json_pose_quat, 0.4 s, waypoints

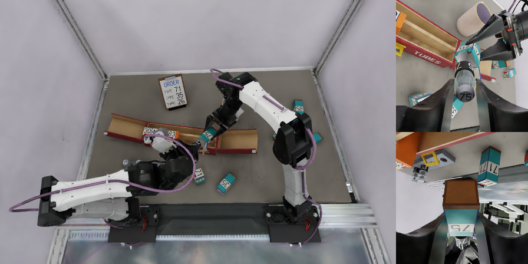R 271 -1 183, -27 46 -85, -67 -72 -17, 35. L 185 66 237, 90 -23 -37, 7 -76 64, 30. Camera -157 10 965, 49 4 -87, 0 -100 -5
{"right": {"position": [0.271, -0.001, 0.183], "rotation": [0.174, -0.903, 0.330, 0.214], "gripper": 0.035}, "left": {"position": [0.185, 0.066, 0.237], "rotation": [0.271, 0.801, 0.212, 0.489], "gripper": 0.030}}

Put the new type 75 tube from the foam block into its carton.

{"right": {"position": [0.269, 0.001, 0.187], "rotation": [0.179, -0.900, 0.336, 0.213], "gripper": 0.024}, "left": {"position": [0.185, 0.066, 0.238], "rotation": [0.277, 0.799, 0.212, 0.489], "gripper": 0.020}}
